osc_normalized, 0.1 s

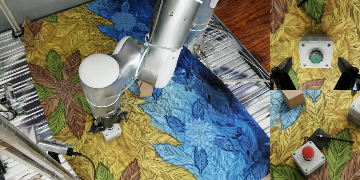R 565 252 80, 1 1 -100, -100 -3 -1, 91. Camera 641 545 987, -24 -39 -89, -88 47 4

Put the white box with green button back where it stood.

[0.001, -0.002, -0.027, 0.000, 0.000, 0.000, -1.00]
